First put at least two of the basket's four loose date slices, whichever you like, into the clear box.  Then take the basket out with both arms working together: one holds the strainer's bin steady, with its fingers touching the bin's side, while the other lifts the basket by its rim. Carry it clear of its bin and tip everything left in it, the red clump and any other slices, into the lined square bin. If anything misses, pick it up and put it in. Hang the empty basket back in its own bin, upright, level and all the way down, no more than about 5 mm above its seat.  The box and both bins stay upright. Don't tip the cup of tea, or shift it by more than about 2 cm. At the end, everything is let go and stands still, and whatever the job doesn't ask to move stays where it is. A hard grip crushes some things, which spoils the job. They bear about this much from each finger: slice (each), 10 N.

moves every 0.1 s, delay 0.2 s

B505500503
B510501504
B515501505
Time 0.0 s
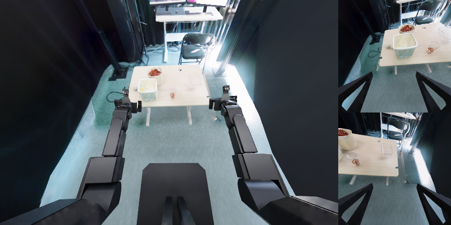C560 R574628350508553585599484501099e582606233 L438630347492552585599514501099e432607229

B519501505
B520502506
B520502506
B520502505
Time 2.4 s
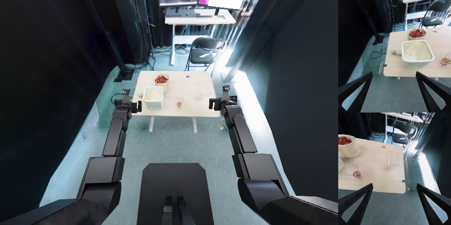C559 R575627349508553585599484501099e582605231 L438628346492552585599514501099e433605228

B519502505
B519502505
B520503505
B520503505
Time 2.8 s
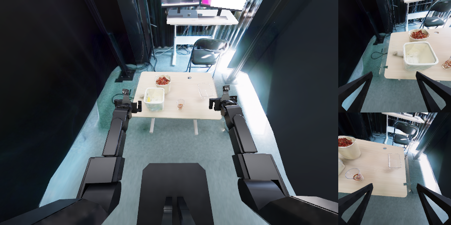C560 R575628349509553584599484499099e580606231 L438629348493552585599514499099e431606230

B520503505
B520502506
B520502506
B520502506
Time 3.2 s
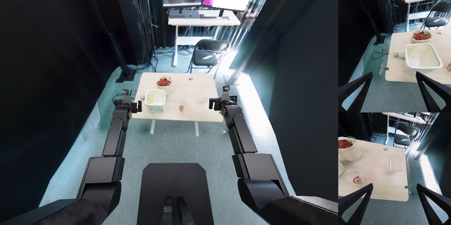C559 R575628351509553584599484499099e580606233 L438630350493552585599514500099e431607232

B520502506
B520502505
B520502505
B520502506
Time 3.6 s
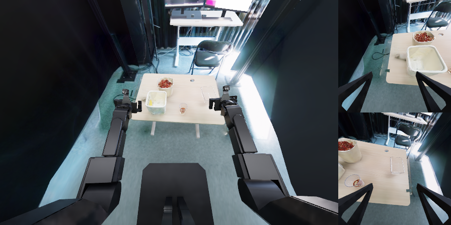C559 R574626351507553585599484502099e583604233 L438628347491552585599514502099e433605229

B520503506
B520503506
B520503505
B520502505
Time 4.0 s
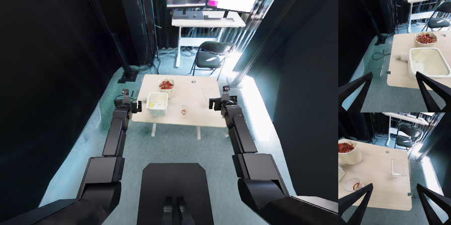C559 R576624354508553585599484501099e583602236 L439626351492552585599514501099e433603233

B520502505
B520502505
B520502506
B520502506
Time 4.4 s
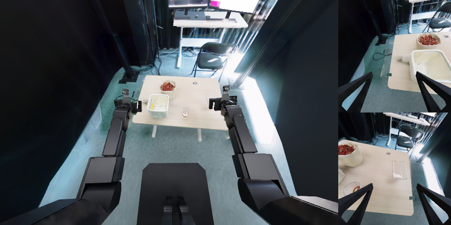C559 R575628350508553585599484501099e581606232 L438630348492552585599514501099e432607230

B520502506
B520502506
B520502505
B520502505
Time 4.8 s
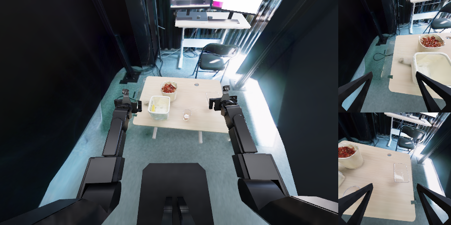C559 R575627351508553585599484500099e582605233 L439628349493552585599514500099e433605231

B520503505
B520503506
B520503506
B520502506
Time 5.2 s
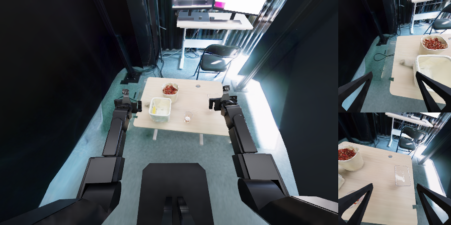C560 R570624351508553585599484501099e577602233 L433626348492552585599514501099e428603230

B520502506
B520502505
B520502505
B520502505
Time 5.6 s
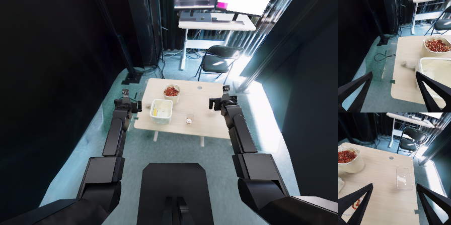C559 R574632351509553584599484500099e580610233 L437634349493552585599514500099e431611231

B520502506
B520502506
B520502506
B520502505
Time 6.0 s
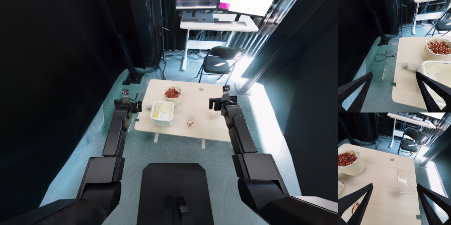C559 R576627352508553585599484500099e582605234 L439628350493552585599514500099e433605232

B520502505
B520502505
B520503505
B520503506
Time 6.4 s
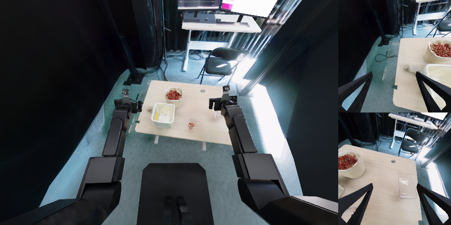C560 R573626352507553585599484501099e580604234 L436628348492552585599514501099e431605230

B520503506
B520502506
B520502506
B520502505
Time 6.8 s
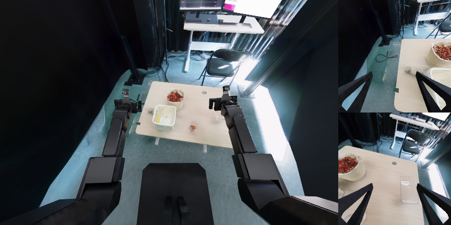C559 R573629348508553585599484500099e579607230 L436630346493552585599514500099e430607228

B520502505
B520502505
B520502506
B520502506
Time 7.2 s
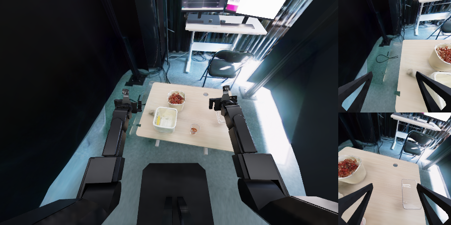C559 R576629353507553585599484501099e584607236 L439631350492552585599514501099e434608232

B520502506
B520502505
B520502505
B520502505
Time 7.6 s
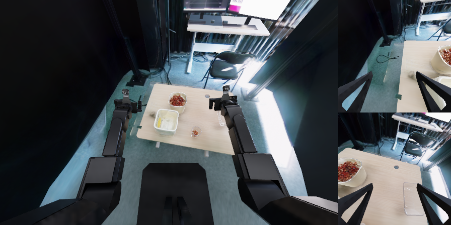C559 R575628353508553585599484501099e582606235 L438629350492552585599514501099e433606232

B520502506
B520502506
B520502506
B520503506
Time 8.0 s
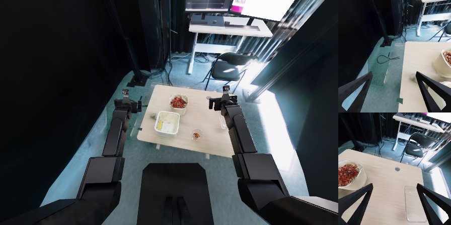C559 R574628352507553585599484502099e582606234 L437629348491552585599514502099e433606230

B520503505
B520502505
B520502505
B520502505
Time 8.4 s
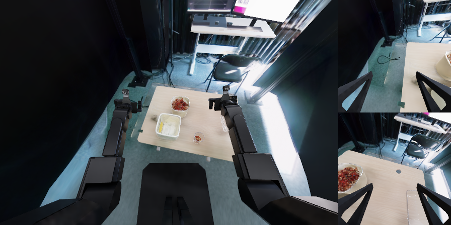C559 R575628352508553585599484501099e582606234 L438629349492552585599514501099e433606231

B520502506
B520502506
B520502506
B521502505
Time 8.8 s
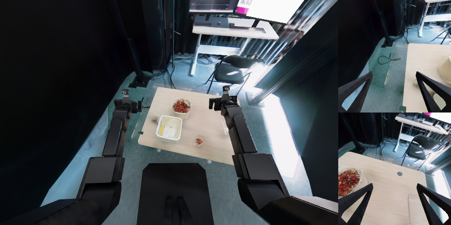C559 R580624351508553585599484500099e586602233 L443626349492552585599514500099e437603231

B521502505
B521502505
B520502506
B520502506
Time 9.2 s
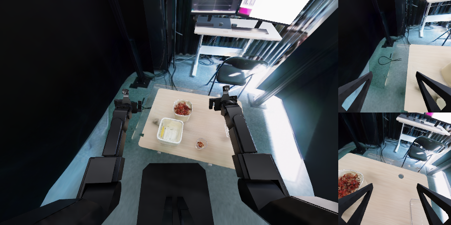C559 R577629355508553585599484500099e583607237 L440630353492552585599514500099e434607235

B520502506
B520502506
B520502505
B520502505
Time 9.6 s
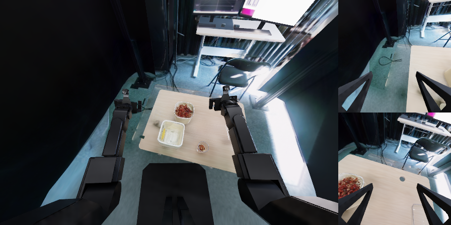C559 R573629352507553585599484501099e581607234 L437630349492552585599514501099e432607231

B520502505
B520502506
B520503506
B520503505
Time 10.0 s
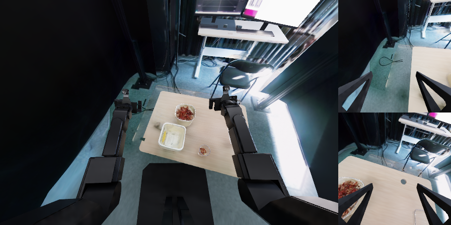C559 R575628353508553585599484501099e582606235 L438630350492552585599514501099e432607232

B520502505
B520502505
B520502505
B515502504
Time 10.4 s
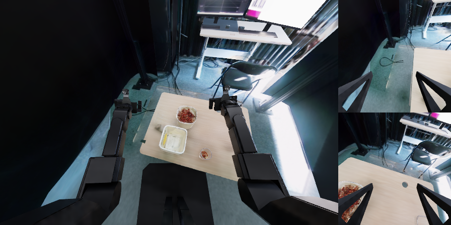C560 R574629351508553585599484501099e582607233 L438631348492552585599514501099e432608230

B510501503
B506501501
hold
hold
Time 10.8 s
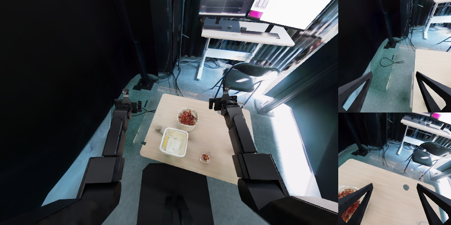C560 R578631349508553585599484500099e584609231 L441633348493552585599514500099e435610229

hold
hold
R490503499495494498460 L507506497499507500460
R481505498491488496460 L513510494499514499460
R478502500491486494460 L511513492498516500467
